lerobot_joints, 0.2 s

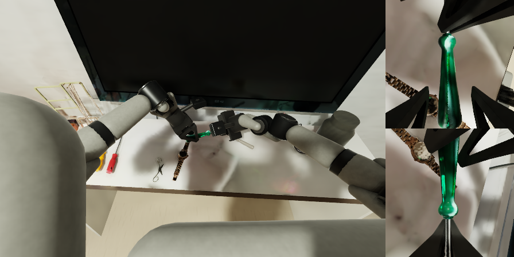R joints -19 37 -35 -99 -29 -11 -45, 551 -28 108, 31 65 -69, 75 28 60, 5. L joints -31 31 -37 -99 5 55 -63, 523 49 116, -4 -55 -83, -90 -34 27, 47. Torso joints 635. Base. Camera 63 61 628, 70 -1 -72, -2 -100 0
{"right_j1.pos": -19.2, "right_j2.pos": 36.9, "right_j3.pos": -34.7, "right_j4.pos": -98.6, "right_j5.pos": -29.3, "right_j6.pos": -10.7, "right_j7.pos": -45.3, "right_grip.pos": 6, "left_j1.pos": -30.6, "left_j2.pos": 30.7, "left_j3.pos": -36.6, "left_j4.pos": -98.5, "left_j5.pos": 4.6, "left_j6.pos": 54.8, "left_j7.pos": -62.5, "left_grip.pos": 52, "t1.pos": 635.1, "forward.pos": 0.0, "left.pos": 0.0, "turn_left.pos": 0.0}

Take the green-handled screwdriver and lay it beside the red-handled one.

{"right_j1.pos": -19.2, "right_j2.pos": 36.9, "right_j3.pos": -34.7, "right_j4.pos": -98.6, "right_j5.pos": -29.3, "right_j6.pos": -10.8, "right_j7.pos": -45.4, "right_grip.pos": 0, "left_j1.pos": -30.6, "left_j2.pos": 30.1, "left_j3.pos": -37.0, "left_j4.pos": -97.7, "left_j5.pos": 4.0, "left_j6.pos": 54.7, "left_j7.pos": -62.4, "left_grip.pos": 2, "t1.pos": 635.1, "forward.pos": 0.0, "left.pos": 0.0, "turn_left.pos": 0.0}
